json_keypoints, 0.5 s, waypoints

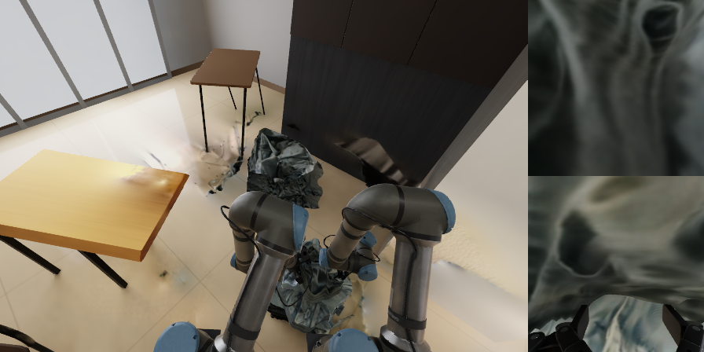R 395 -325 354, -6 34 -94, 84 53 14, 88. L 385 -180 350, 10 -43 -90, -97 -24 1, 88. Camera -93 23 1515, 70 0 -72, 3 -100 3
{"right": {"points": [402.4, -366.7, 466.7, 350.2, -353.7, 346.7, 440.4, -297.1, 361.8]}, "left": {"points": [373.0, -128.2, 458.0, 332.5, -192.8, 350.8, 437.0, -167.1, 349.8]}}

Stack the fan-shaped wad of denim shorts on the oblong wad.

{"right": {"points": [396.1, -385.2, 452.7, 343.0, -371.1, 333.2, 434.0, -315.6, 347.7]}, "left": {"points": [370.4, -150.9, 448.2, 330.1, -215.5, 341.0, 434.9, -190.8, 340.8]}}
